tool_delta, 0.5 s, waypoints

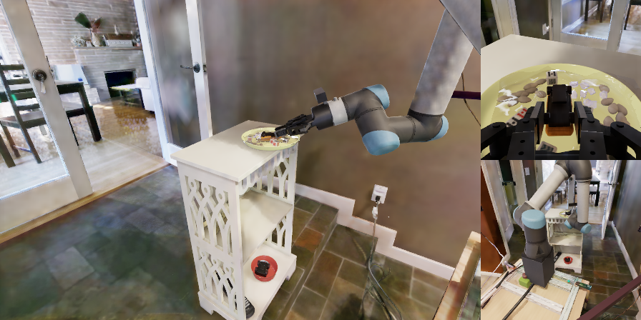R 122 237 722, -91 37 18, 19 0 98, 27. Camera 278, -2 42 91, 100 4 0

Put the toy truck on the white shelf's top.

R568458482482512503473
